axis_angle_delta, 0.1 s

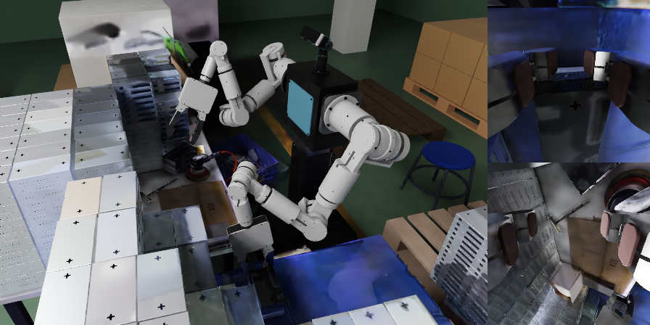R 551 -288 332, 50 22 -84, -86 18 -47, 101. L 390 356 31, -19 2 -98, -97 11 19, 51. Camera 779 1245 1228, -28 -78 -56, -94 34 0

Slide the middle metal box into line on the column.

right position: 0.0 0.0 0.0
left position: -0.1 -1.6 2.0; rotation: -0.66 0.74 0.12 2.2; gripper: 5.0
